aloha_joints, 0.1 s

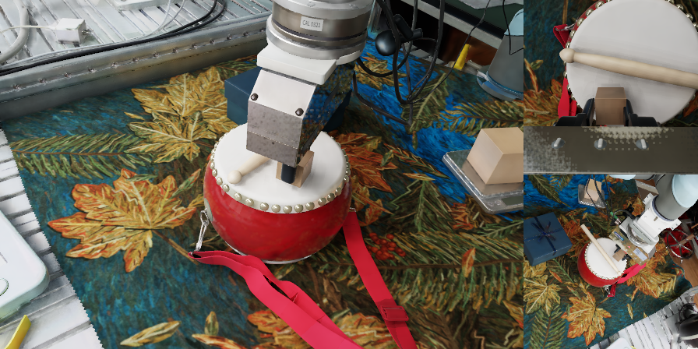R joints -6 -75 86 -100 -90 56, 598 54 134, 0 0 -100, -88 -47 0, 30. Camera 850 320 445, -45 -59 -67, -82 56 6
[-0.097, -1.314, 1.492, -1.747, -1.570, 0.985, 0.27]

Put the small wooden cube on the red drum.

[-0.098, -1.314, 1.493, -1.747, -1.570, 0.985, 0.19]
